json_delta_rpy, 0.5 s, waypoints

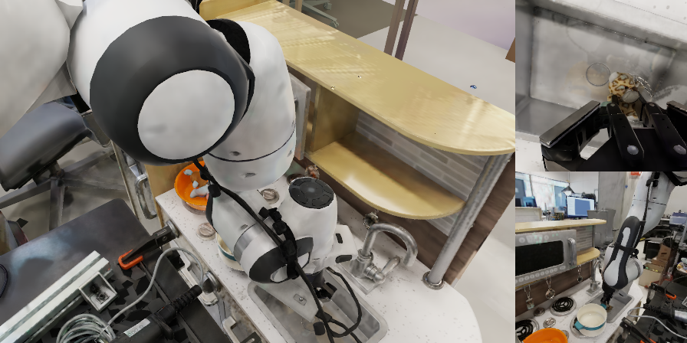R 551 -33 -7, 7 3 -100, -28 96 1, 25. Camera 211 -333 777, 43 58 -69, 81 -59 0

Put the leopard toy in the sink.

{"arm": {"position": {"x": 8.7, "y": 0.7, "z": -25.2}, "rotation": {"roll": 0.0, "pitch": -1.6, "yaw": -1.8}, "grip": 0.00}}
